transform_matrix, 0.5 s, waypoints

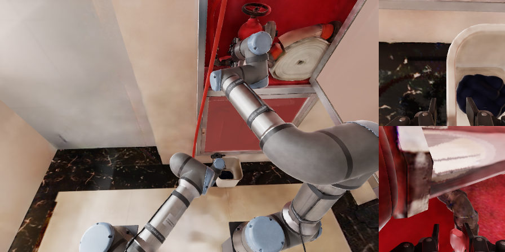R 762 -258 1051, 77 14 -62, -63 7 -77, 33. L 547 -248 180, 31 -5 -95, 1 -100 6, 40. Camera -87 -44 1570, 62 0 -79, -3 -100 -2
right matrix: 0.058 -0.634 0.771 0.762 -0.988 0.073 0.135 -0.258 -0.142 -0.770 -0.622 1.051; gripper: 0.033
left matrix: 0.952 0.005 0.306 0.547 0.023 -0.998 -0.055 -0.248 0.305 0.059 -0.950 0.180; gripper: 0.040

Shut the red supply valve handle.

right matrix: 0.043 -0.636 0.771 0.758 -0.988 0.085 0.126 -0.257 -0.145 -0.767 -0.625 1.049; gripper: 0.032
left matrix: 0.951 0.002 0.308 0.546 0.021 -0.998 -0.059 -0.249 0.307 0.062 -0.950 0.179
